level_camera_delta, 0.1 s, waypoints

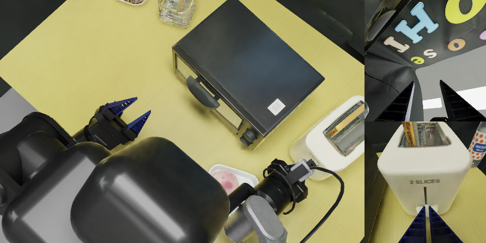R 338 1089 177, 68 49 55, 63 0 -78, 8. L -101 925 299, 77 -46 44, -63 -59 50, 48. Camera 1178, 0 96 27, 100 0 0

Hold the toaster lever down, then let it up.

R497504497499500501501 L501499500500500500501
